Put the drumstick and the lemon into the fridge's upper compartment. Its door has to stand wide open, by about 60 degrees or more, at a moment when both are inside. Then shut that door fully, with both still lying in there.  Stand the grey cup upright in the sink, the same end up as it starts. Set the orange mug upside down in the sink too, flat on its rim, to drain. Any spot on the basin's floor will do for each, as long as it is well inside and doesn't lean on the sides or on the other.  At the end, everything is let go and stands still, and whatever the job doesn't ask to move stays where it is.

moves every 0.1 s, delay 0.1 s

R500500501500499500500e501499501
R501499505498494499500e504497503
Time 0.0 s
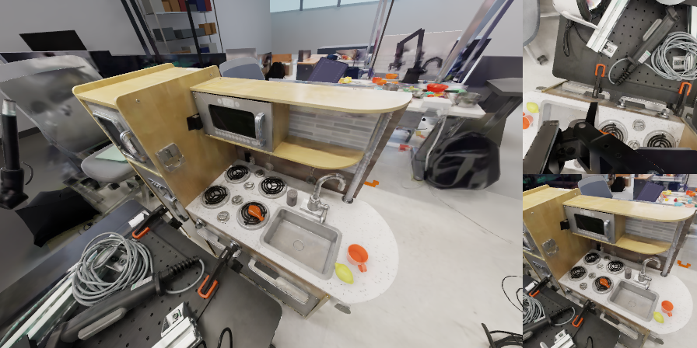C543 R442510281501598480406507534087e375443194

R501498510496487498500e508494508
R502496518494479497500e513489514
R504494527491471495500e518484521
R505492538488463495500e523480529
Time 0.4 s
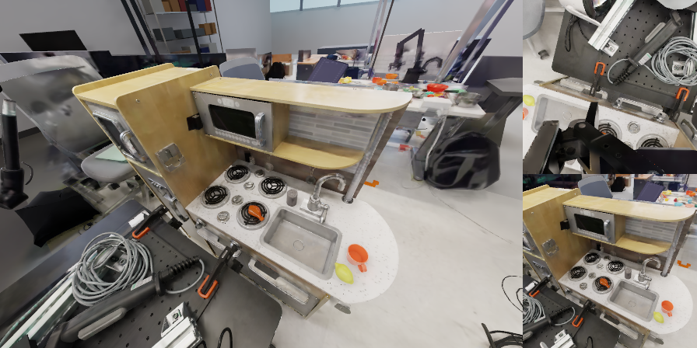C543 R441510283504597478403509522087e377442195

R504491548486456495500e527477537
R500491558483451495500e530475544
R494492566481446495500e530476550
R486493574479442496500e530477555
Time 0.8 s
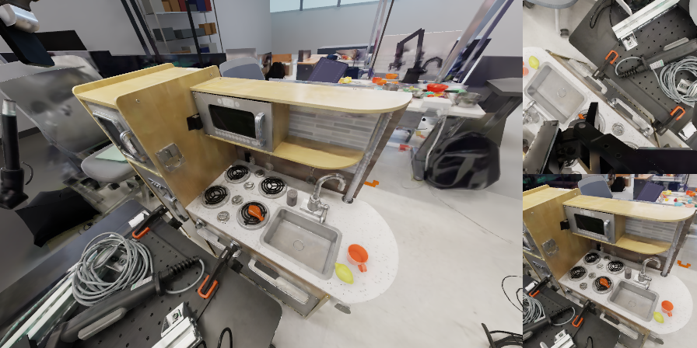C543 R440508294521593471404514478087e382438202

R477496580478439497500e527480560
R468498584476437498500e525483563
R458502587475436498500e521487565
R448505587475436498500e517490567
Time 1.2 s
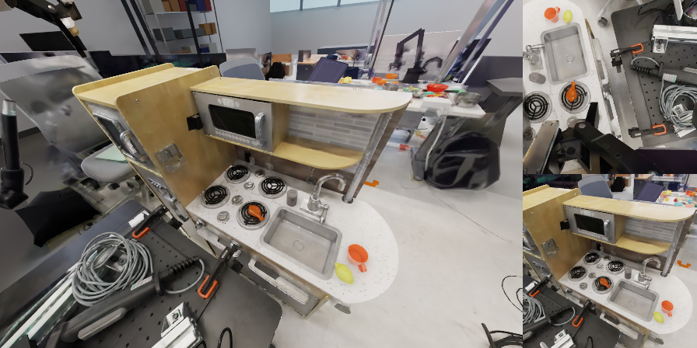C543 R432508314543586472436507424087e389433215

R439508585474437498500e513494567
R431511581474438498500e509498565
R425513575475441499500e505501563
R422515568476445499500e501504560
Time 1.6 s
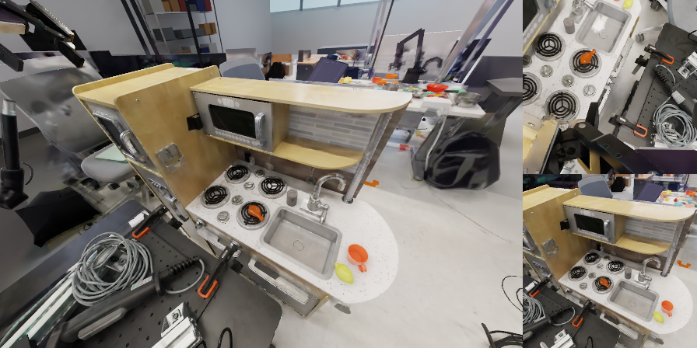C543 R413511336560579484495484401087e392431231

R422515559478449499500e498506555
R425515551480454498500e496508550
R431514543482460498500e495509544
R440512536485466499500e494509538
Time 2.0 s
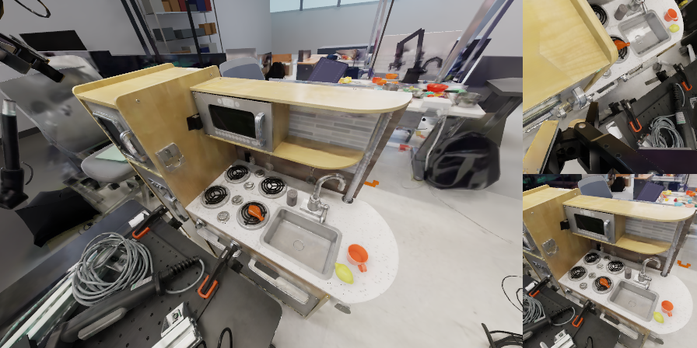C543 R390516350566576500542463417087e391432244

R453509529489474499500e495508531
R468505523492482500500e497506523
R483501518496489500500e499504515
R492499514498494500500
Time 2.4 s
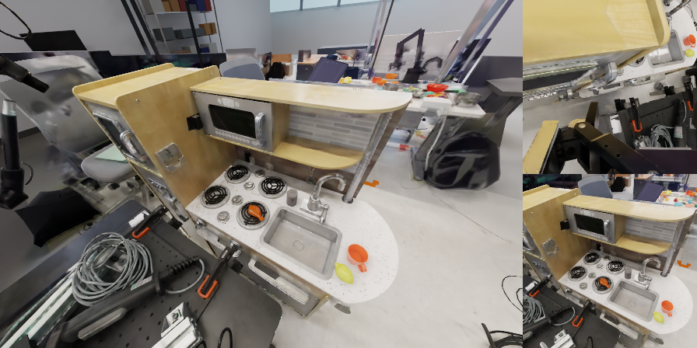C543 R376520355565575508561454435087e390434251

R497497512499497500500
R499497511
R499497510
R499497509
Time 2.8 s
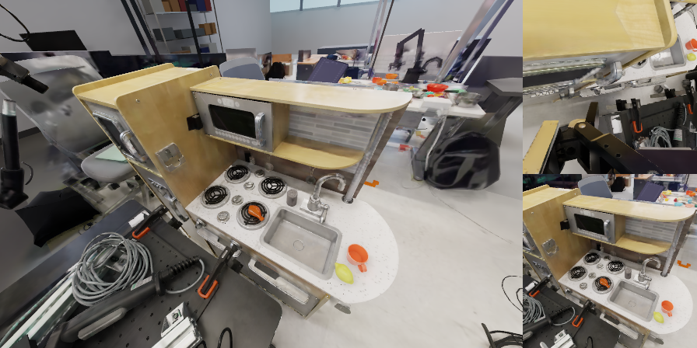C543 R375520356565575509562453437087e390434252

R499498507
R499499505
R500499502
hold
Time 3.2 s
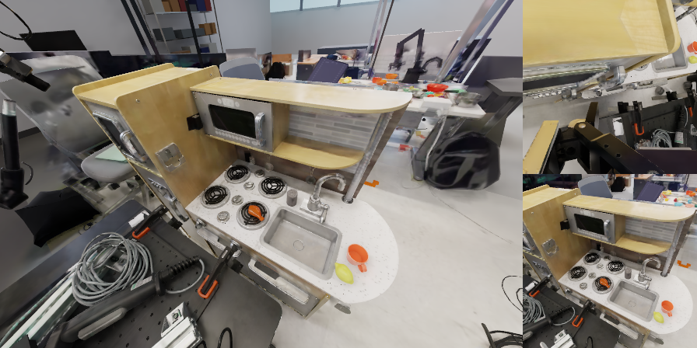C543 R374519358565575510563454438087e390434254

hold
R500499498
R501499498
R501499498
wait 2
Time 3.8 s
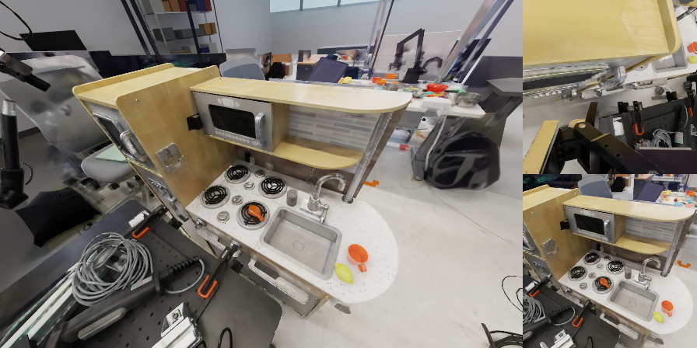C543 R374519359565575509563453438087e390434254

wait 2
R506509499500500500493
R511518499500500500493
R518531499501500500483
R523542500501499501488
R522542500502500501491
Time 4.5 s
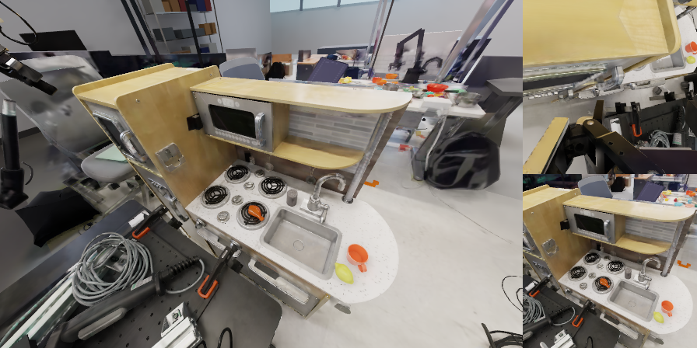C543 R377523358566575508563452439073e390434255

R523544499502500501489
R522545499503501501489
R522546499503501502492
R521549499503501502500
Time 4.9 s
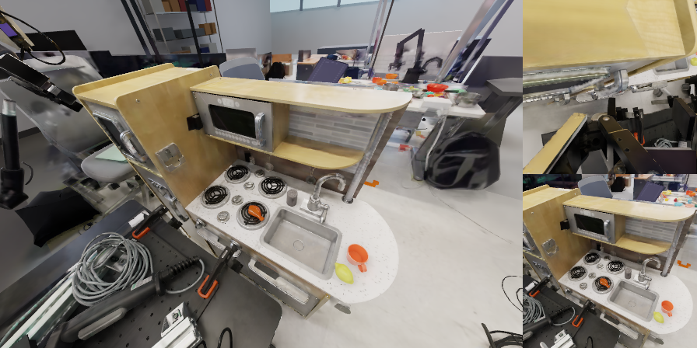C543 R384534358566575508563451439057e392435257

R521550499503501502500
R518546499503501502500
R517545499
R517544500
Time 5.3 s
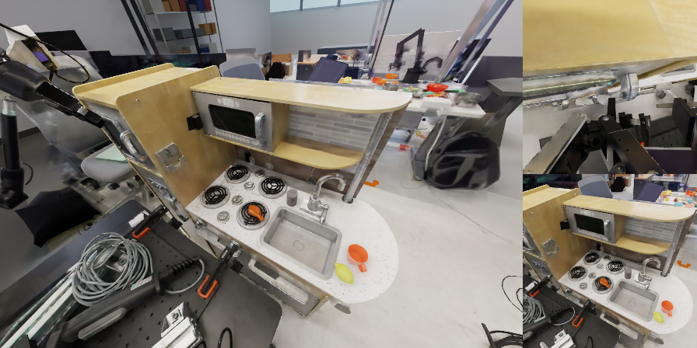C543 R390546358566575508563451439057e393436260

R516538501
R515533500
R511525500
R510519502503501502500
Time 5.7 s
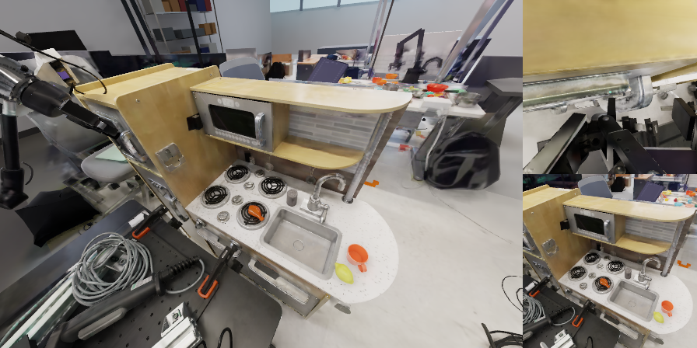C543 R395555358566575508563451439057e395438264

R507513502503501502500
R503510502503500502500
R501508502503500502500
R500507502503500502500
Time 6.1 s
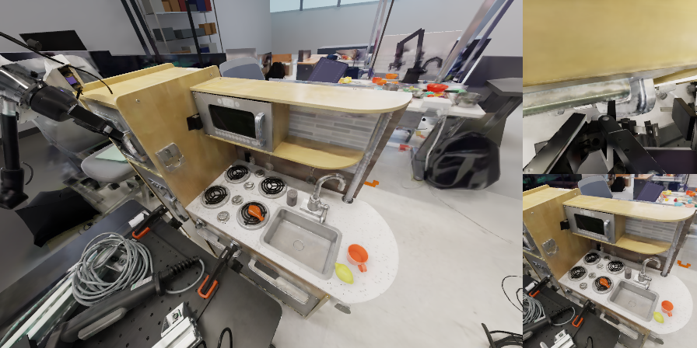C543 R397558358566574508562450440057e395438266

R500507502503501502460
R500507502503501502460
R501507502503501502460
R501505499502501501460
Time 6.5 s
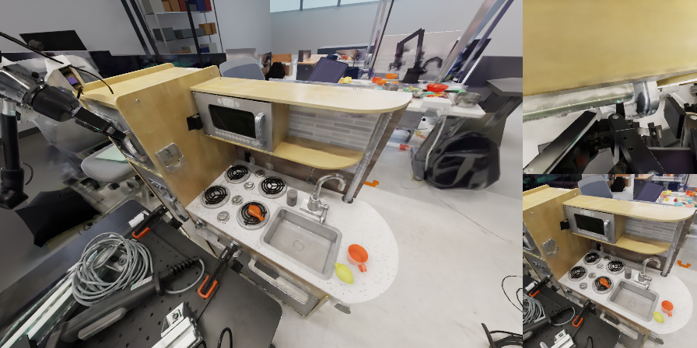C543 R397558359566575509563452439038e395438266

R500503497501500501467
R498503498500499501473
R498503498500499501473
R498503498500499501473
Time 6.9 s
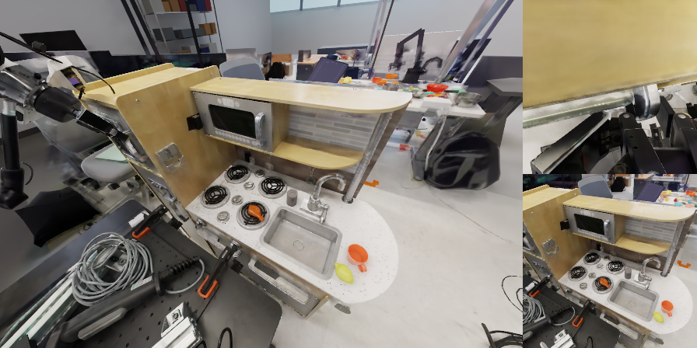C543 R397559359566575509562453437027e396438266

R498503498
R498503498
R498503498
R498503498
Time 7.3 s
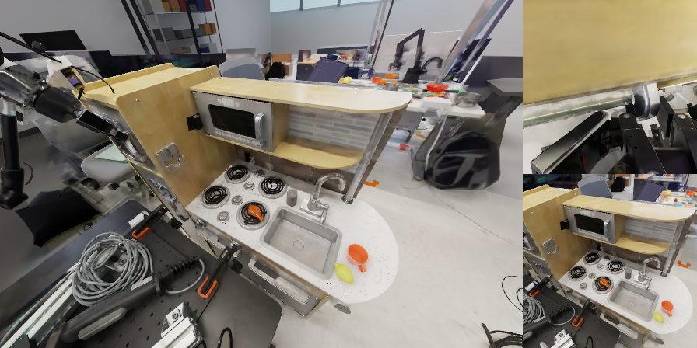C543 R397559359565575510563454437027e396438266

R496503496499501501490
R495503494499502501490
R492503491499504501490
R489503488499507501490
R484503482499510501490
R479503477498514501490
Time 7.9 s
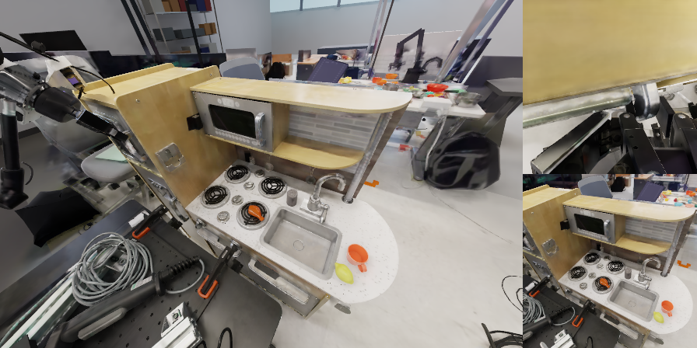C543 R397559359565575510562455436027e395438266

R473503473497517500490
R469503471497519500490
R466503471496521500490
R464503472496522500490
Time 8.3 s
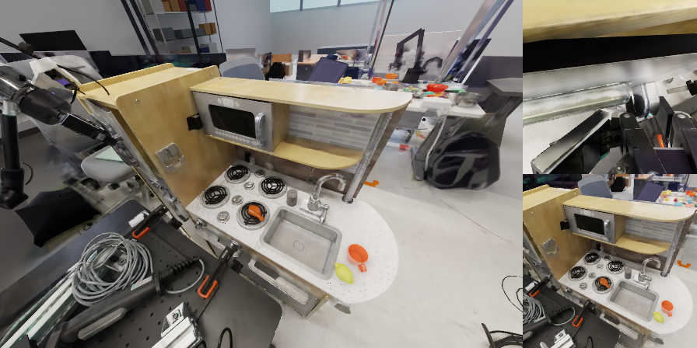C543 R392559353566575502552456427026e394438266

R463503474495522501490
R463503477495522501490
R463503479495521501490
R463503481495520501490
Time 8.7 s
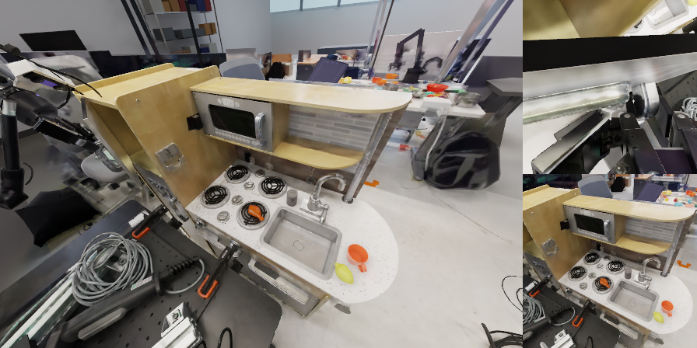C543 R384558347565576490538457418026e392440269

R460503482495521501490
R456503483496523501490
R452503484496524501490
R450503486495525501490
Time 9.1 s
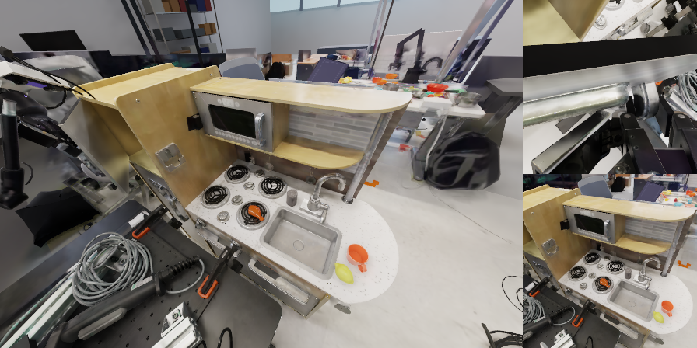C543 R375558342561576478522457412026e390443273

R448503489495525501490
R447503492495525502490
R447504495495525502490
R447504498496525502490
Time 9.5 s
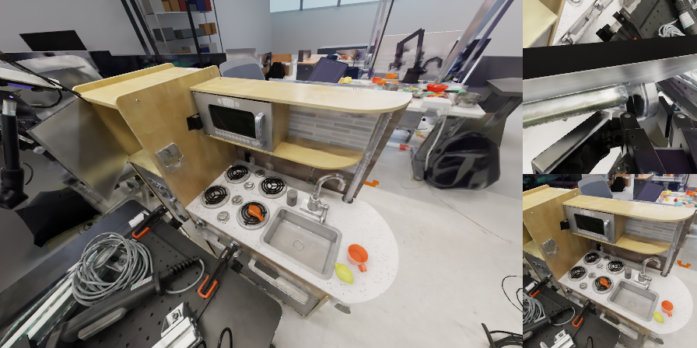C543 R364558339554576464501457410026e388447278

R447504502496524502490
R447504504496524502490
R447504508496524502490
R448504510496523502490
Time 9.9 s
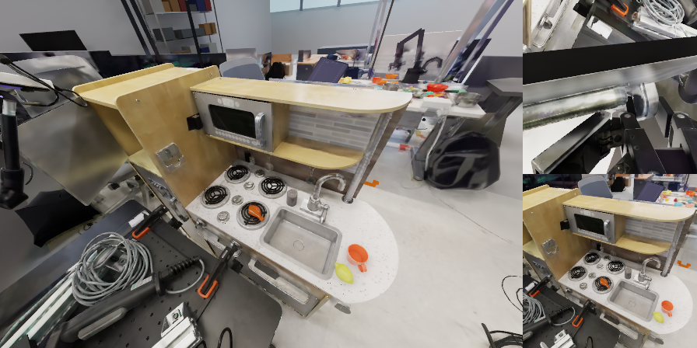C543 R352558338544577453480457412026e385452284

R460504510495517502490
R464504512496515503490
R467504512496514503490
R469505513496513503490
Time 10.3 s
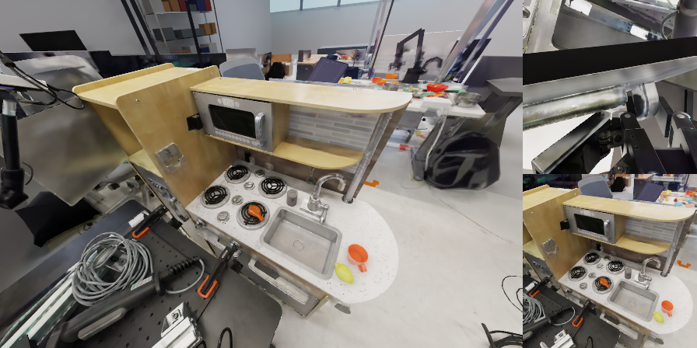C543 R342558339535576446464457417026e383457289

R474505512496510503490
R477505512496508503490
R480505511496507503490
R482505511497506503490
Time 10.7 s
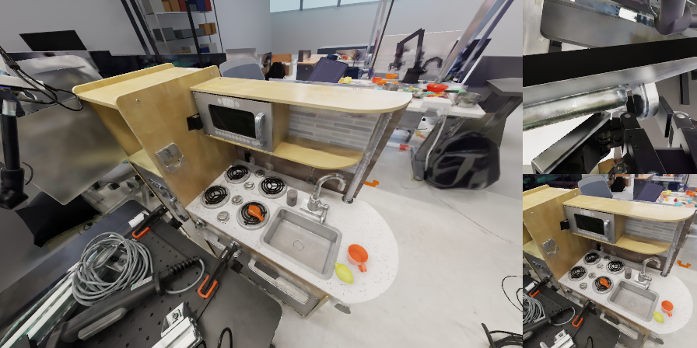C543 R336557341528576442455457422026e382460292

R483505511497505503490
R484505510497505503490
R484505511497505503490
R486505510497504503490
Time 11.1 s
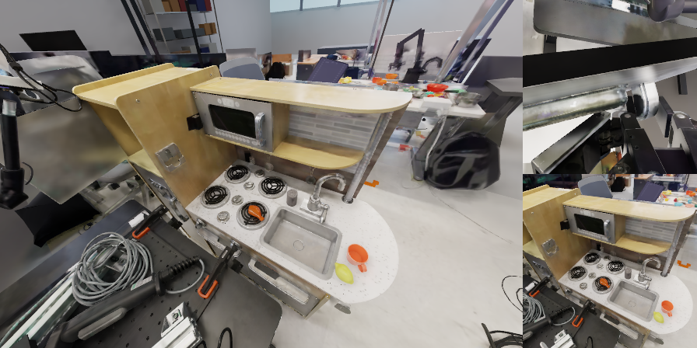C543 R333557342524576440450457425026e381462293

R489505508497502503527
R492505507497500503527
R493505506497499503527
R494501503496499503519
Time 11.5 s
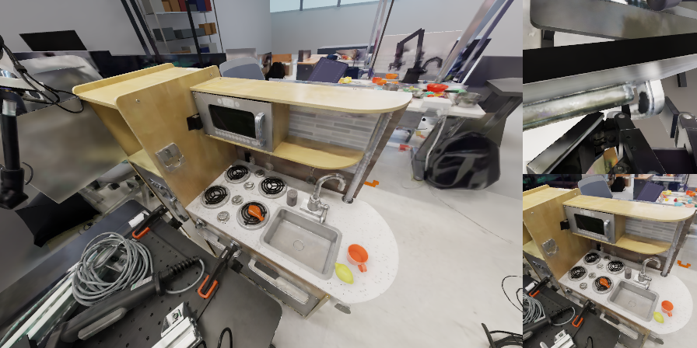C543 R331559344522577440448457426039e381464294

R494495501497498503509
R494491500497498502500
R496489497497498501500
R497491496
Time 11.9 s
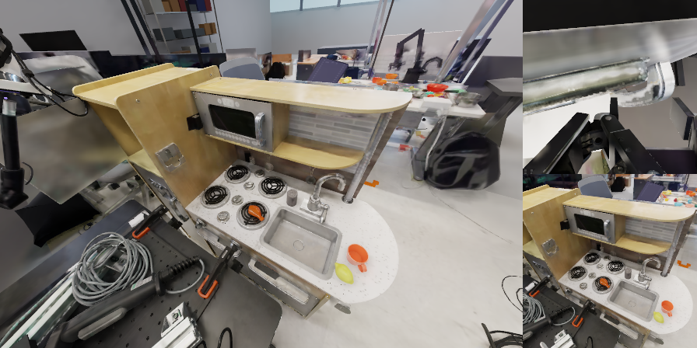C543 R330560345521576439449455427053e380467296

R498495497
R500499498
R501501499
R502502499
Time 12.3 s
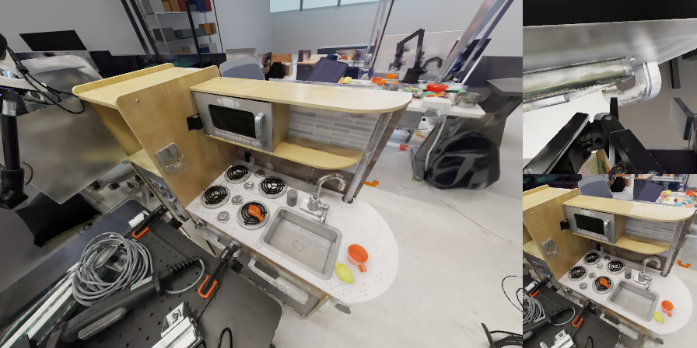C543 R329558345521575438450454427053e379467296

hold
hold
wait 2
R498489506
R496478513
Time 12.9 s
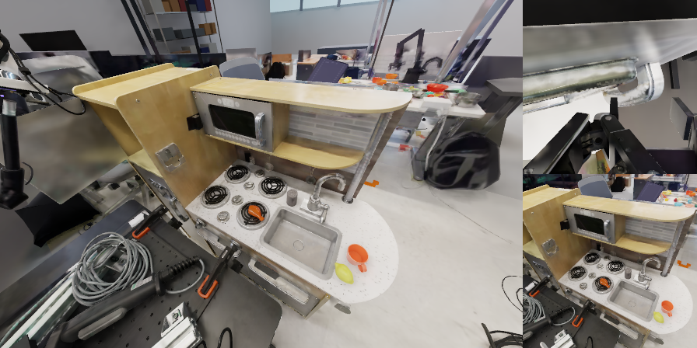C543 R330559344521575437450453427053e379467296

R496458517
R495444518500500501500
R497433513
R500427508500500502500
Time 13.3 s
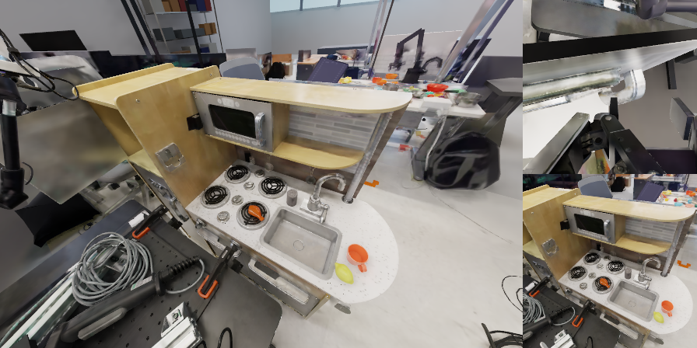C543 R330547348521575437450453427053e379467296

R511428503502500503500
R522428499504500504500
R533442496506500504500
R541454493507501504500
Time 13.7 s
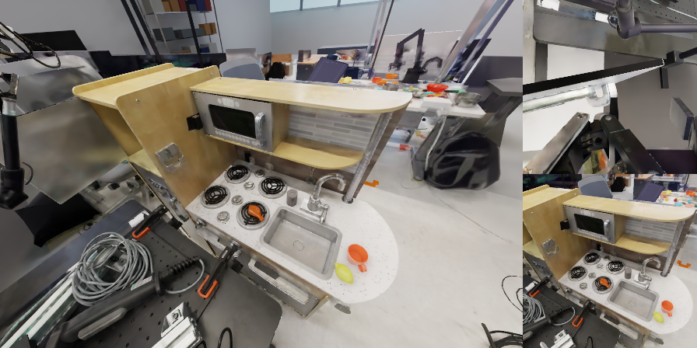C543 R332526350519576438451453427053e380464294

R546467489507501504500
R537482487505501503500
R538490486507500503500
R540494485508500503500
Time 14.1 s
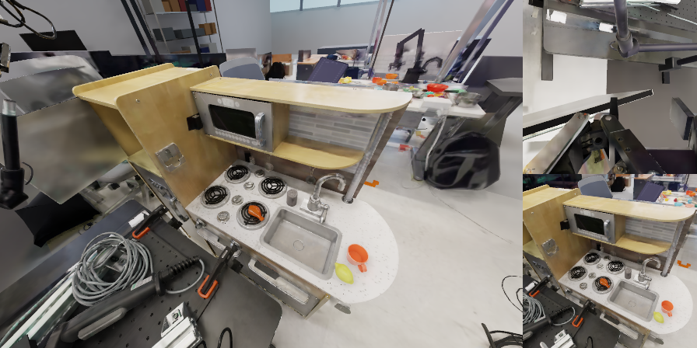C543 R344514350515580442453454425053e387454286

R545495483510500503500
R538496484508501502500
R541496483509501502500
R543497483510501502500
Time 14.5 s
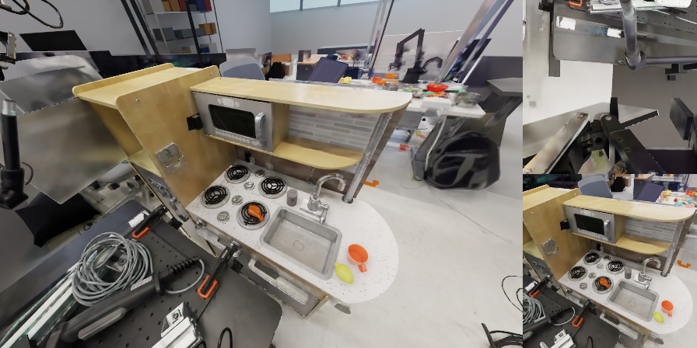C543 R355511348511584446454457422053e392445277

R548498484511501502500
R540500485509501501500
R542502484510502501500
R543505484510502500500
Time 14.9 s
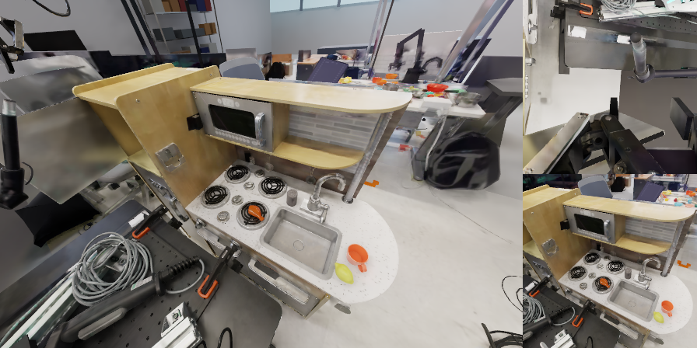C543 R366509346509587452455461420053e396439267

R548508484511503500500
R540507486509503500500
R541510485510503499500
R542514486510503499500
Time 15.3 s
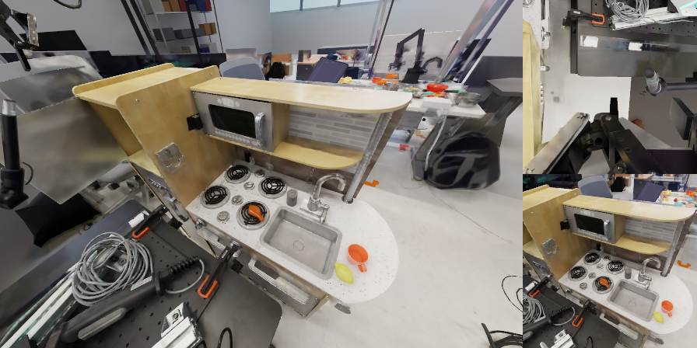C543 R378509344507591458453466419053e397435257

R546517485511504498500
R538515486509503498500
R539518486510504497505
R540521487510504496505
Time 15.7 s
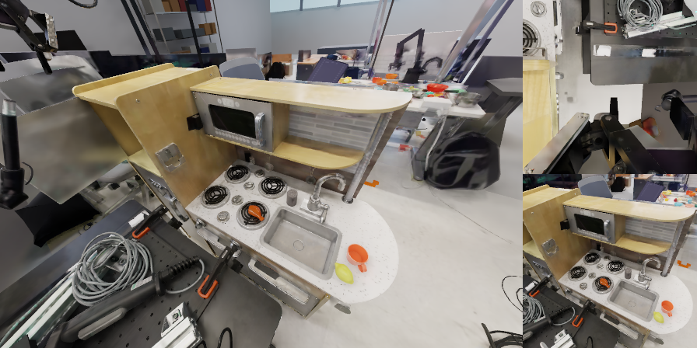C543 R390512342505593465450472418054e398432248

R544525487511505495500
R538522487509504495500
R539524487509504494500
R541527488509504492500
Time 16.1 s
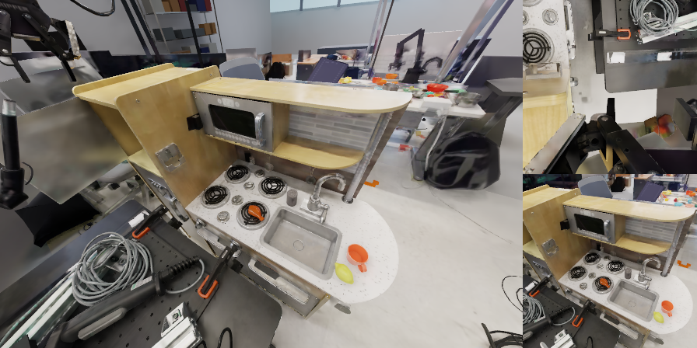C543 R399517341505596471445478420058e397431242

R545531488509504491500
R538526488508503492500
R538527488508504492505
R539528488509505492505
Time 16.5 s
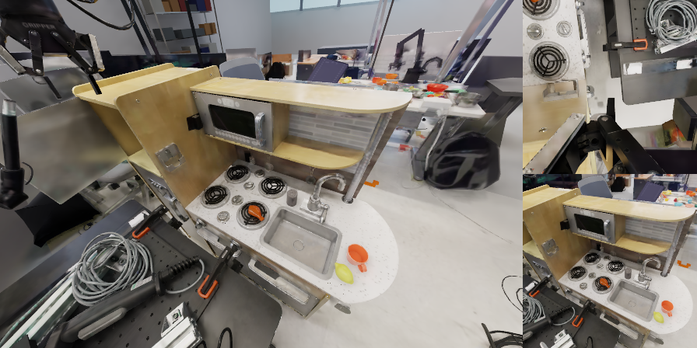C543 R409524339507597476440485421059e397431238

R544530488509506491500
R536525488508505492500
R536527488508505492500
R536528489508505492500
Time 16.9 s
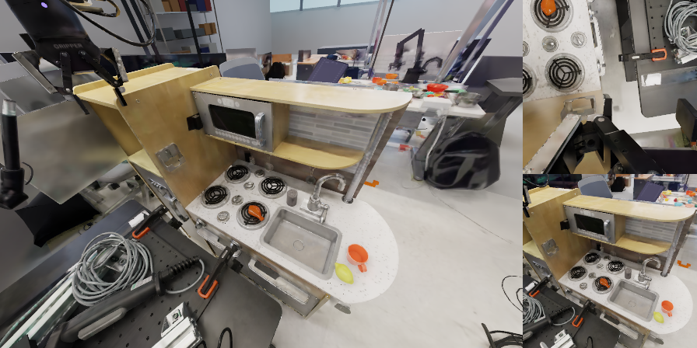C543 R419531338510598482436492424063e397431236

R540532489509506492500
R533526489507505493500
R534528489507505494500
R534529491508505495500
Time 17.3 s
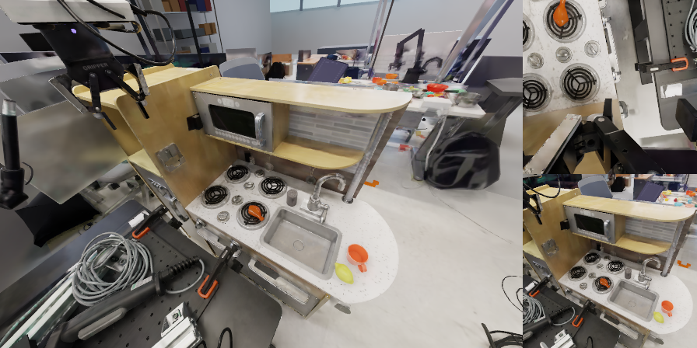C543 R429539336513598487432499426063e398431235

R537533492509505495500
R531529492507504496500
R531532492506503497505
R531534494507503497505
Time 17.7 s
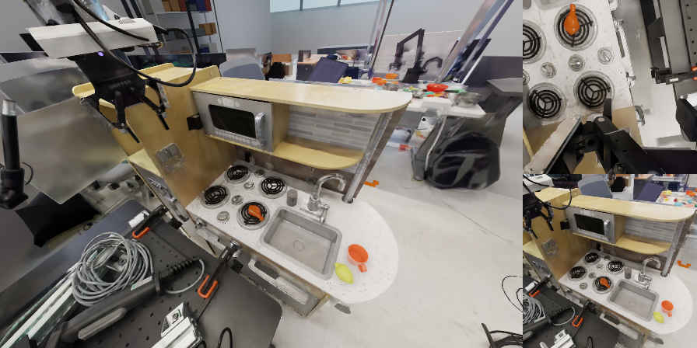C543 R438546335514599493429505430064e399431235

R534539495507502498500
R528533495506501498500
R528535495505500499500
R529536497506499500500
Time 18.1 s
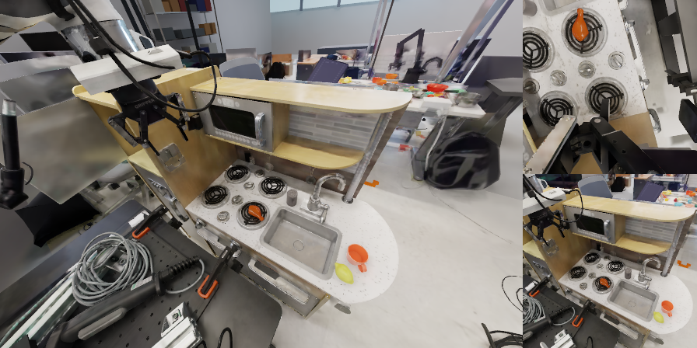C543 R446555334513599498426509434068e402431239

R532540497507499501500
R526535496506499501500
R525537497506499502500
R523538499507499503500
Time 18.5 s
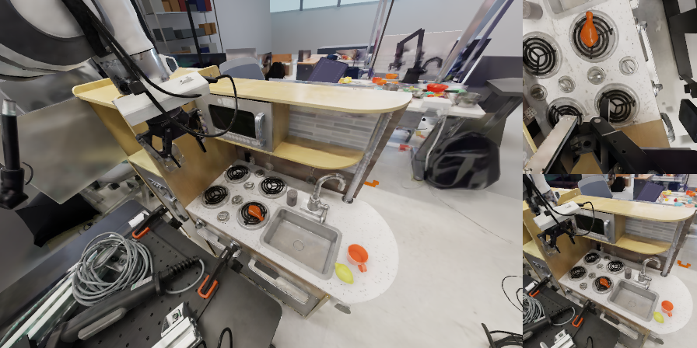C543 R455564334512599504425511435068e407432244

R525541499507499504500
R521535498506499503500
R522537498506498504500
R523538501506498505500
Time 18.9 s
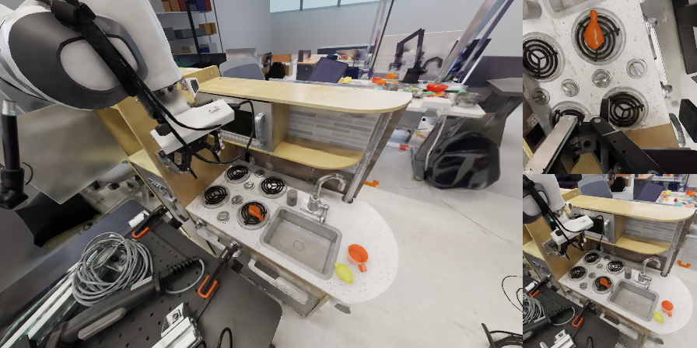C543 R462574333507599509424511436068e413434252

R527541503507497505500
R523535504506498503500
R524537505506497504500
R524539506506497505500
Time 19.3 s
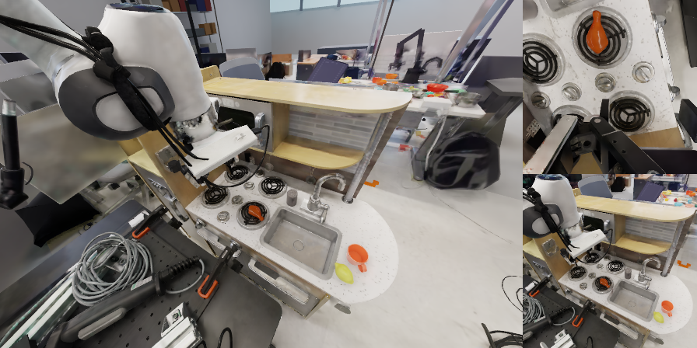C543 R468583333501599515424510436068e420438259

R527542506507497506500
R524535505506498504500
R525537505506498504500
R524539507507498504500
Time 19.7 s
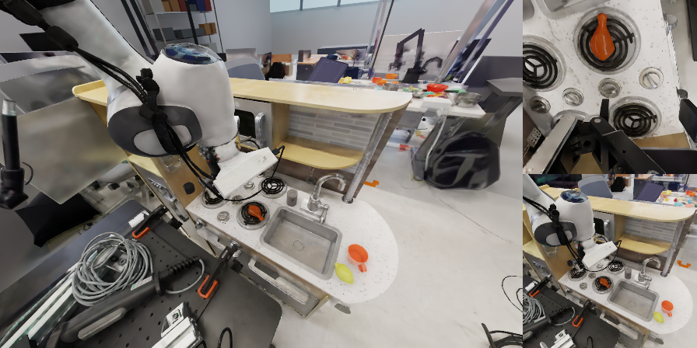C543 R475593333494598520424508435068e431444263

R526542508508498505500
R522535507507498504500
R523538507508499504500
R520538509508499503500
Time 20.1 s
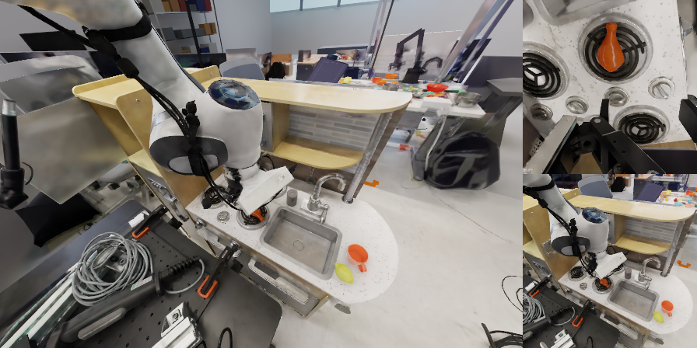C543 R482603333488596525424508435068e443452265

R518538510509499503500
R517536509509499502500
R512526508507499501500
R509522508507500500500
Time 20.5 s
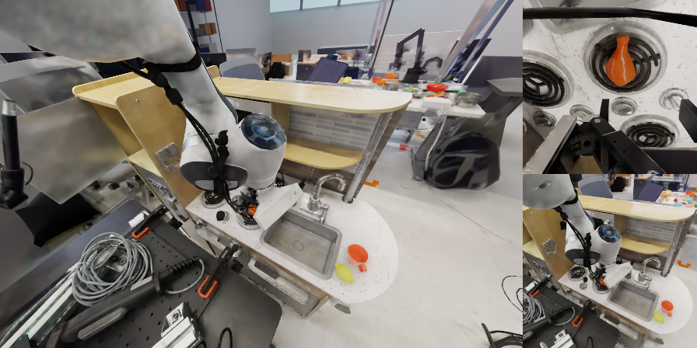C543 R487613334483593531425508435068e454461264

R505517509507500499500
R503515510507500498500
R502514508506500498500
R502513506505500498500
